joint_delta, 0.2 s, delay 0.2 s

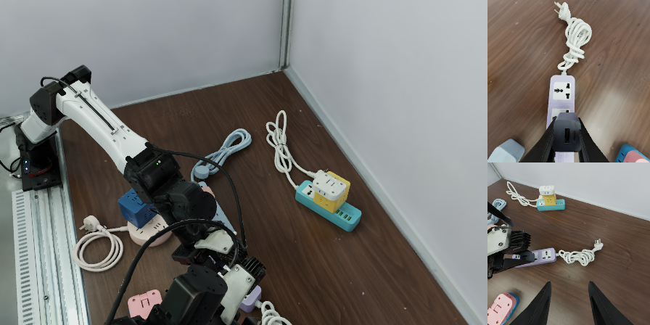R joints 25 63 48 -27 0 0, 305 -258 188, 68 31 -66, 42 -91 0, 51. L joints -59 134 110 -30 -3 -4, 313 -108 72, 34 -49 -80, -81 -58 0, 27. Camera 185 -572 896, 24 64 -73, 94 -35 0

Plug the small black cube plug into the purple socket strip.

R500500500500500500501 L500518501499499500473
